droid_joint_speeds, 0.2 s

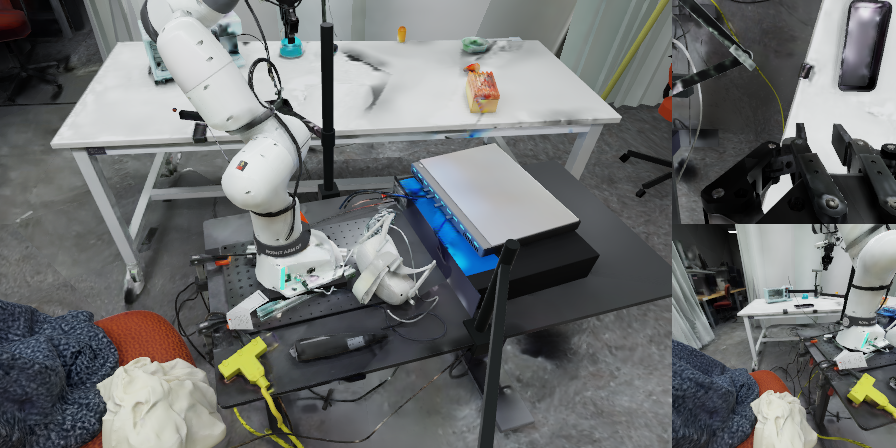R joints 143 -34 94 -98 39 105 48, 167 617 374, 0 14 -99, -6 99 14, 30. Camera -73 -768 888, 20 71 -68, 96 -27 0

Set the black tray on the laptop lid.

[-0.05, -0.13, 0.20, 0.19, 0.08, -0.01, 0.21, 0.66]
